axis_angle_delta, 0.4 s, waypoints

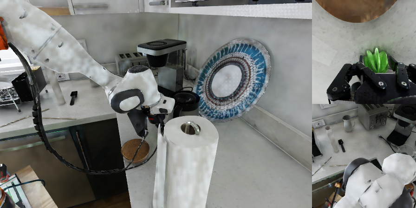R 587 -228 12, 24 -13 -96, 45 89 -1, 67. Camera 145 -569 514, 65 56 -51, 64 -76 -2

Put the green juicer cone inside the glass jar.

position: 0.0 0.0 0.0; gripper: 2.1
